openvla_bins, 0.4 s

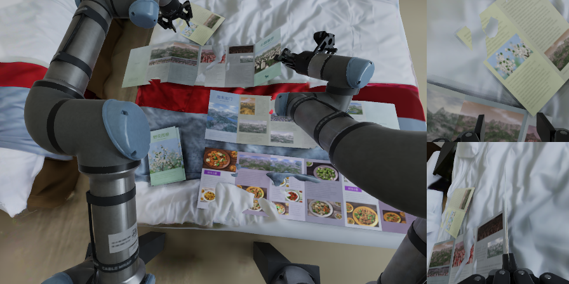R 249 -327 754, -49 -46 74, 74 24 63, 2. L -133 -480 806, 20 3 98, 94 -28 -18, 59. Camera 738, -4 -29 -96

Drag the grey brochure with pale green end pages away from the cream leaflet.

199 133 123 126 128 129 0 128 128 128 129 128 128 173
